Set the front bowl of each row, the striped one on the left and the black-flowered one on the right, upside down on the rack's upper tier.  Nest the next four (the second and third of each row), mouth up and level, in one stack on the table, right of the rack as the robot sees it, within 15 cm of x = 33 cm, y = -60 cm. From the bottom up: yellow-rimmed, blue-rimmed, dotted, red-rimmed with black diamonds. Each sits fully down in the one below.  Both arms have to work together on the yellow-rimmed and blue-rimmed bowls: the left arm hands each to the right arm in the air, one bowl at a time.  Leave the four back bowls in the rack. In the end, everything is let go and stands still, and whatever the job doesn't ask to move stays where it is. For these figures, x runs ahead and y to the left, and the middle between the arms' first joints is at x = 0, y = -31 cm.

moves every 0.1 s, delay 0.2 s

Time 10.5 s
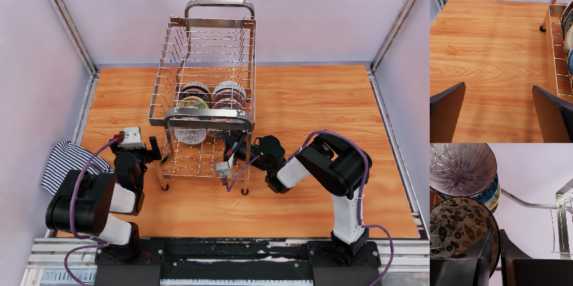C560 R496703386414501551496400495007 L433714384492512599600502508087

R504474493510498503494
R505475495510499503494
R505476496509500503494
R505476496509500503494
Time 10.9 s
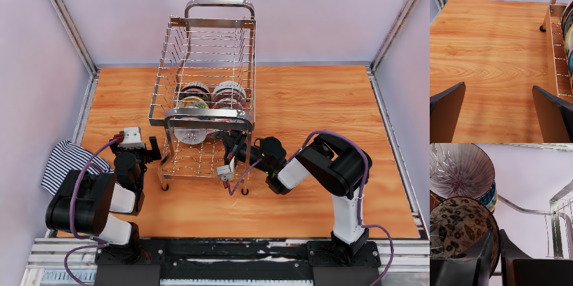C560 R496703385412500548496400492006 L433714384492512599600502508087

R505477497508500503494
R504481498506500503494
R503489500504500502494
R502499501
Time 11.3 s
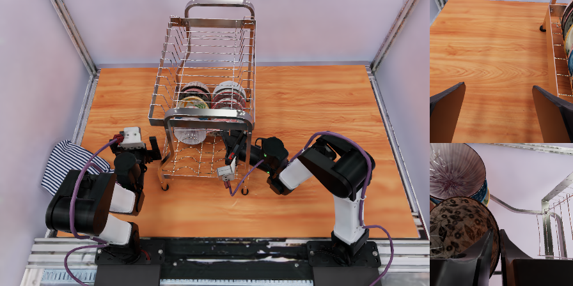C560 R496698383412495547498401486006 L433714384492512599600502508087

R501506501
R500507500
R499507500
R499506501
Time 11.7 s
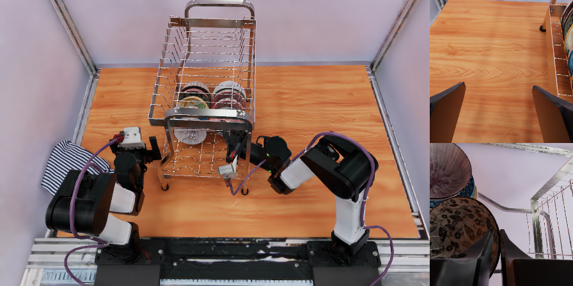C560 R497695383412492546500402482006 L433714384492512599600502508087

R499506501
R499506501
R499506501
R499505501
R499505501
R499501500495499500494
R498497500491498500494
R498490500485497501494
R498479499482495503494
R499459502483498508494 L492496500500500500488
R500449507484501511494 L485492500500500500488
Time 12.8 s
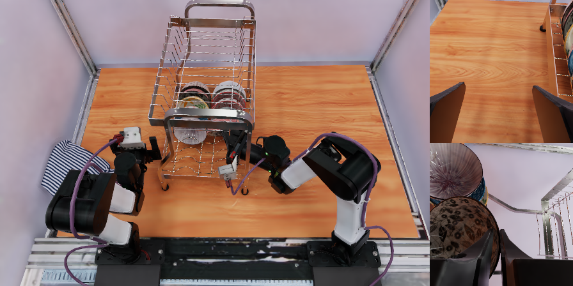C560 R497697383411498546498400491006 L433714384492512599600502508087

R500455509486503510494 L483490500500500500492
R505457517490508512494 L485480503500505497500
R511460525492514513494 L488473506499509494500
R519464532495517513494 L495462510498513490500
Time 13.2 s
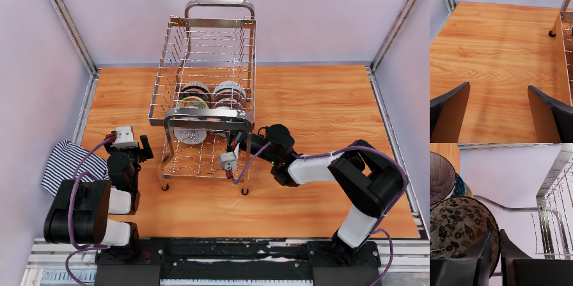C560 R497685384411496546506400504006 L427712384488510599599501512075

R528463537498518514494 L506457511497516487500
R531463535500517514494 L518468509494519486500
R537466533502514513494 L522476506490520484500
R538466529503511513494 L521477504488519484500
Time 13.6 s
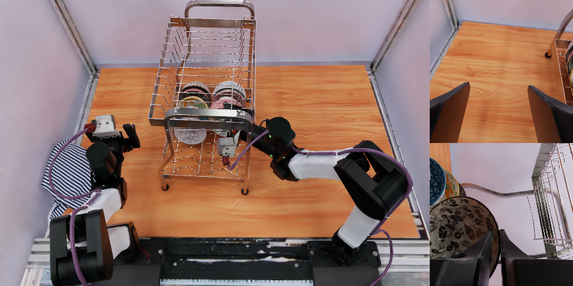C560 R501680391419493558515401509006 L422696387494505600600494506075

R539468526504509512494 L520470503490517484500
R542470522504507511494 L521461502492517485500
R541471516505504510494 L521460500492517485500
R539471510506501509494 L519461500491516485500
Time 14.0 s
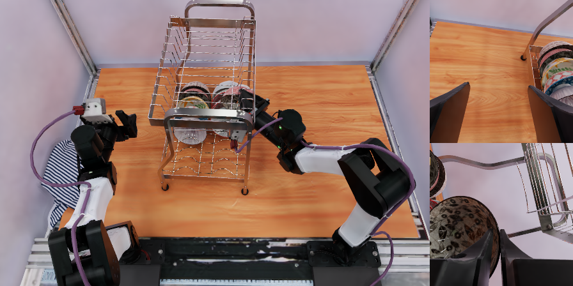C560 R513677401428488568523403507006 L425687390510510599598481492075

R544459498510496504494 L521453499489518484500
R548449487513491499494 L523448499488520482500
R543432476516488496494 L525443497486522481500
R534423469516486495494 L527443494485523480500
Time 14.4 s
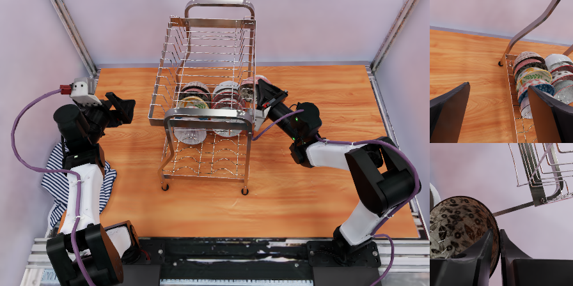C560 R527674407431484571527404504006 L429671392524512596593469480075

R517425465514483493494 L531447490484523480500
R506429467511482491494 L533449488483524480500
R498428470509482491494 L538452485482524481500
R495427472508484492494 L541453484482524482500
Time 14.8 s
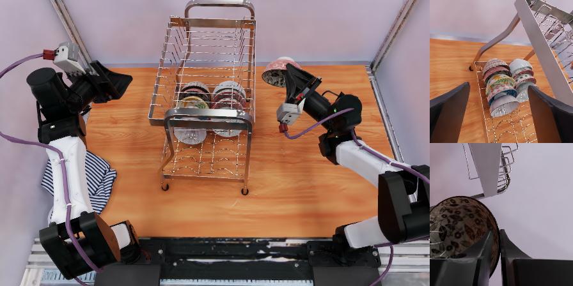C560 R541651400425475561524404490006 L434650393544514589582453467075

R487429471507483492494 L546457482482525482500
R482431472506483492494 L551459480482526483500
R473438473505482492494 L553460479481526484500
R466443473504481492494 L552460478481525485500
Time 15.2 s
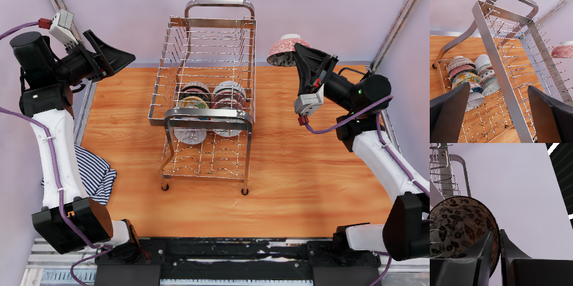C560 R541627392415473545520404480006 L443633393562515577566438458075

R458461477502481493494 L546465478482522487500
R453479483499481493494 L540472478483520489500
R452493489496483493494 L535476480484518490500
R466501497495489494494 L526485484487513492500
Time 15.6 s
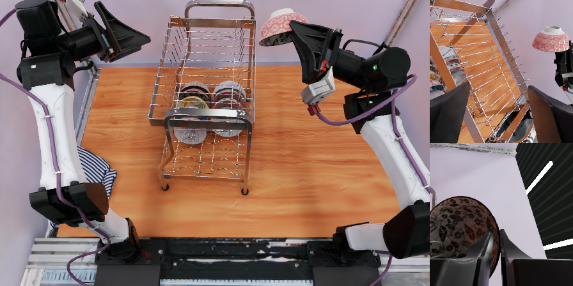C560 R532607383407474525519406471006 L457619390579514559549427452075

R467501495496490495494 L522489485488512493500
R465500492498490495494 L520489486489511494500
R457498489499488495494 L521484487491512494500
R464499490499490496494 L518488488493510495500
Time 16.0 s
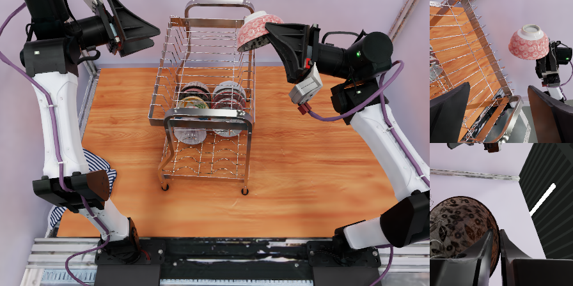C560 R520607380403479511517405476006 L464613388586513549538420455075

R465503492499490496494 L512494488493508496500
R467505493499491496494 L506498490494505498500
R466502492500491496494 L505498491496504498500
R467502491499491496494 L504499493497504499500
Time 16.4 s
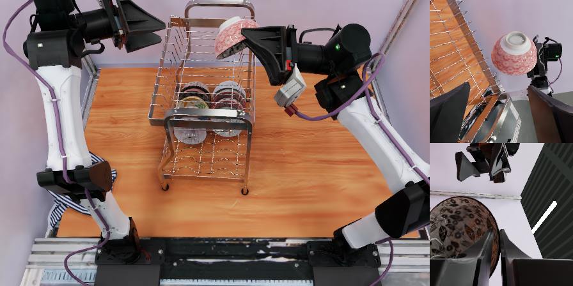C560 R508607377402483498517404477006 L468610387589512543533417456075

R478501492499494497494 L504501493497504499500
R483499494499495498494 L504501494498504499500
R485499495499496498494 L503500496
R484498495500496498494 L502500498
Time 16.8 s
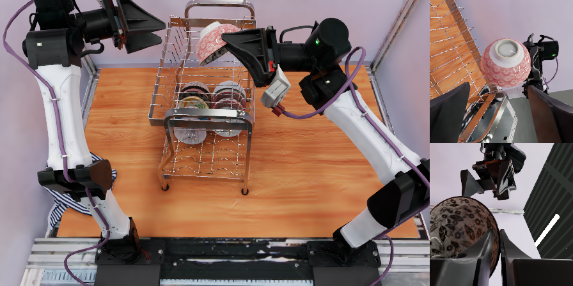C560 R499609375402486489517404478006 L469610386590512541531415457075

R485499495499496498494
R487500495499497498494
R488499495499497498494
R488498495499497498494
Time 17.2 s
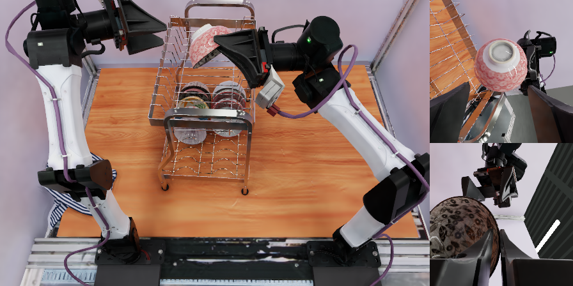C560 R495609374402487485517404478006 L470610384591512539529415457076

R488498495499497498494
R491498496
R494499497
R496498498
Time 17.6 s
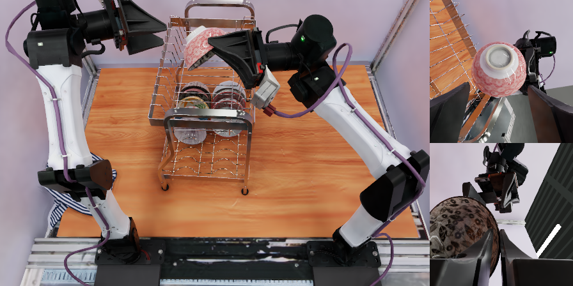C560 R493610373402488482516404478006 L470610384591512539529415457076

R497497498
R497497498
R497497498
R497497498
